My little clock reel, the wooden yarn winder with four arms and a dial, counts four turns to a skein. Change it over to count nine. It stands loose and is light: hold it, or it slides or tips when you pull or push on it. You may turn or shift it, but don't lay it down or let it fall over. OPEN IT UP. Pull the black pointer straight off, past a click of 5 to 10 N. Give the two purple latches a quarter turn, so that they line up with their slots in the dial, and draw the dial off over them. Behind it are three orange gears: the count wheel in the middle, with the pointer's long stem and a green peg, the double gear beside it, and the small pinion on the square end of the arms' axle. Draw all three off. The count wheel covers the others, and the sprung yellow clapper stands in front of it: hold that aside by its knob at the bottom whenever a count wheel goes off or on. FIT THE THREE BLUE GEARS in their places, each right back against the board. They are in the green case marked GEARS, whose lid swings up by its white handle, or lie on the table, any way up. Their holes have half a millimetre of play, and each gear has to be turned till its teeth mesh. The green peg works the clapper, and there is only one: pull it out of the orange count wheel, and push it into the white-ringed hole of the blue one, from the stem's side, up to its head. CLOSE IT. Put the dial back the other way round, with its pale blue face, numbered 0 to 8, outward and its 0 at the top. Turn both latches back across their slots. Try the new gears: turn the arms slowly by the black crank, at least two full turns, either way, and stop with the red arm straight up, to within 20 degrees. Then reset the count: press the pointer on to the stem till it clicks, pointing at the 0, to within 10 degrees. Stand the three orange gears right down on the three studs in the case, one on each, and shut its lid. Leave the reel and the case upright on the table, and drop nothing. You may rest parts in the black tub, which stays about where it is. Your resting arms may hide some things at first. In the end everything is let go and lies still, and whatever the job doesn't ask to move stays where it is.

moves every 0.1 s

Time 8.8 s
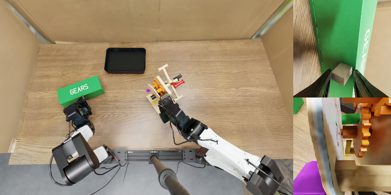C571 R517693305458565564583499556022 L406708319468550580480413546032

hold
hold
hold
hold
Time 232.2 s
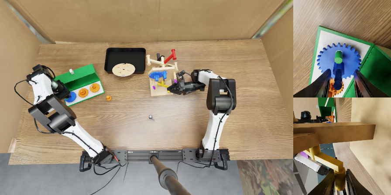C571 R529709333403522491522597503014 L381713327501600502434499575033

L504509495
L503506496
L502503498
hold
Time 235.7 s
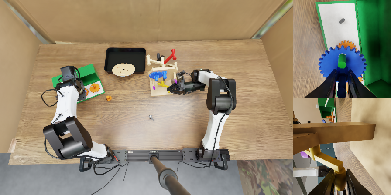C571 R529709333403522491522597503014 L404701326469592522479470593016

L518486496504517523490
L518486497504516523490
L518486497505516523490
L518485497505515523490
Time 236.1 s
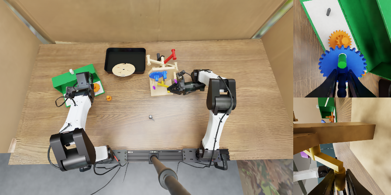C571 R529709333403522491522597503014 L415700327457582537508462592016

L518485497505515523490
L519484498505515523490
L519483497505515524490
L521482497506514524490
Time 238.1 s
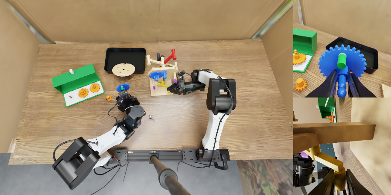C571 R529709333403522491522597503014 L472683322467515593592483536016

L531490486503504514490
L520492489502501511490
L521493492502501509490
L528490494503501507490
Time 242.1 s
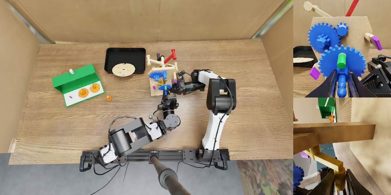C571 R529709333403522491522597503014 L525685323492500600600501508016

L499498503
L499499506
L499498508
L500499508
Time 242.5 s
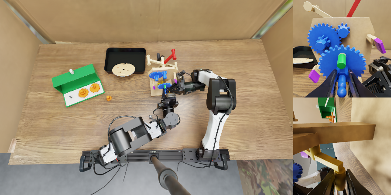C571 R529709333403522491522597503014 L524685325491500600600500509016

L500500507500501499490
L501501507
L501501507
L501501505
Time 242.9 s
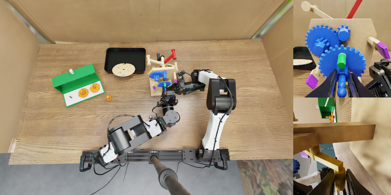C571 R529709333403522491522597503014 L524684327491500600600499509016

L501502502
L501503500
L501503500
L501503500
L501503500
L500503500
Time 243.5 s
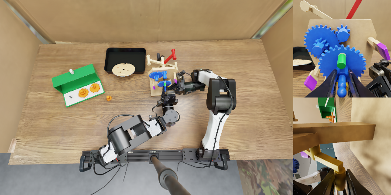C571 R529709333403522491522597503014 L524684328492500600600499508016

L500502500
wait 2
L500501502
L499502506
L499501507
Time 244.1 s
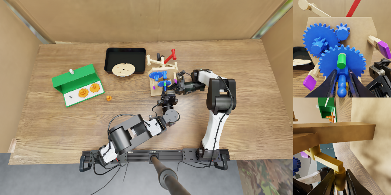C571 R529709333403522491522597503014 L524685329492501600600499508016

L499500508
L499500508
L499501508
L499501508
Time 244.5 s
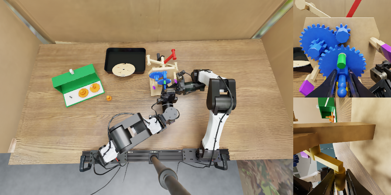C571 R529709333403522491522597503014 L524685331492500600600499508016

L499501508
L499501507
L499501508
L499501508
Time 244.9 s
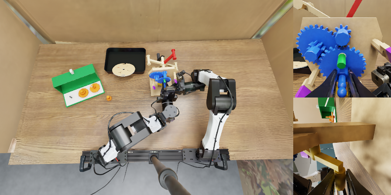C571 R529709333403522491522597503014 L524685334492500600600499508016

L499501508
L499501508
L499501508
L499501507
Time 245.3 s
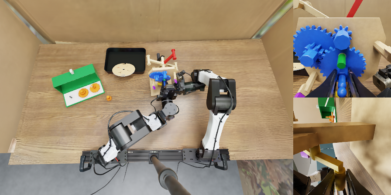C571 R529709333403522491522597503014 L523685336492500600600499508016

L499501505
L500500500
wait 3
L500500500500500500517
L500500500500500500517
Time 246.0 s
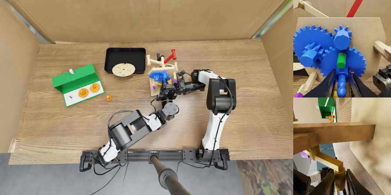C571 R529709333403522491522597503014 L523685336492501600600500508025

L500500500500500500512
hold
L500500492
L501500484
L501500471
L501501459
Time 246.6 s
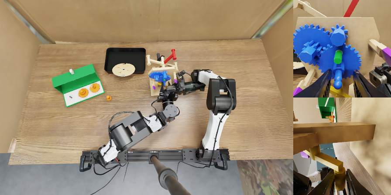C571 R529709333403522491522597503014 L525686332494500600600499506031

L484502460496498504506
L465499468492497506506
L458493477493496504500
L455489485493495498500
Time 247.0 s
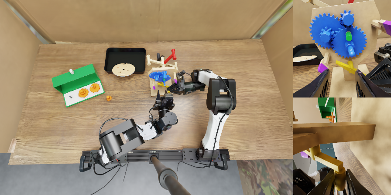C571 R529709333403522491522597503014 L519688323495510599599513504037

L453495490490495499500
L451497494489494497500
R502499500 L454495497488494493500
R504500500 L455498497486494491500
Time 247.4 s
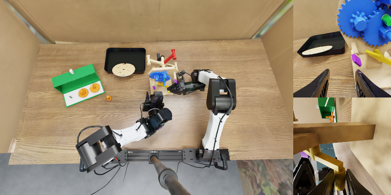C571 R529708333403522491522597503014 L503690321486528595597523508037

R503500500 L466498498490495489500
R505501500 L468497500489494487500
R507502500501501500490 L465500500485494489500
R505503500 L477494502491495489500
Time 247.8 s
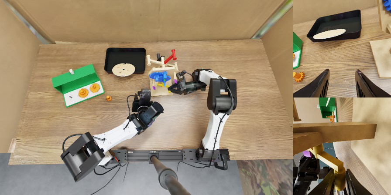C571 R530707333403522491522597503014 L488693320479546586597523511037

R507504500 L483488505493494485500
R511504500 L477493503489493487500
R514504501 L468495504486490487500
R515504503501502500490 L471493505486489485500
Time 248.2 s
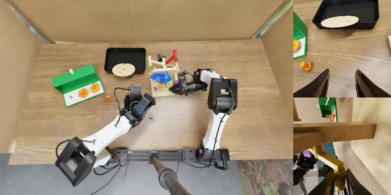C571 R532707331403522491522597503014 L478694321474563573597519518037

R514504504 L474494506486489484500
R515503505 L476496505487488484500
R515503505 L477497505487488484500
R514503506 L478500505487488485500
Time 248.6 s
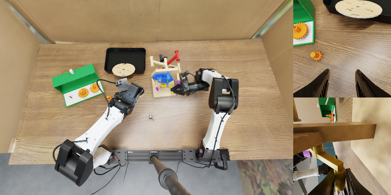C571 R534707331403523491522597503014 L466694322473579555595510531037

R512504506 L478504506487487485500
R509503507501503500490 L479506505486487486500
R508503507501503500490 L479506505487487486500
R508503506 L480505505488486486500
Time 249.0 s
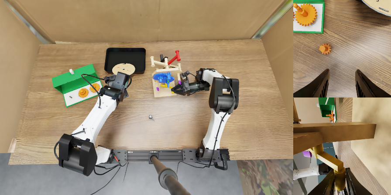C571 R535708331403523490522597503014 L457696323477591535589505545037

R508503506 L481505505488486486500
R508503506 L481506505488485486500
R508503505 L481507506489485486500
R507503505 L482508506489484486500
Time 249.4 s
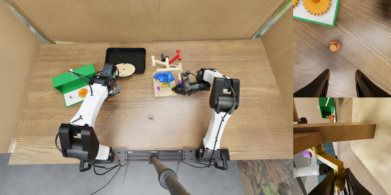C571 R536708332403523492522597503014 L448699324485598516580502560037

R504502503 L483509506490484486500
R502502502 L485509506491485487500
R501502501 L491506504494490491500
R501502501 L494507503496492493500
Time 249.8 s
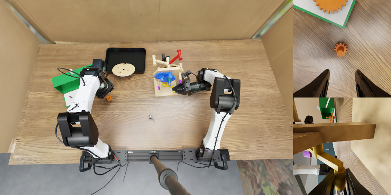C571 R537708332403522493522597503014 L443702325495600504569501572037

R501502501 L496507503496493494500
R501502501 L494508502496493495500
R501502501 L496508502497495497500
L499507501499497498500
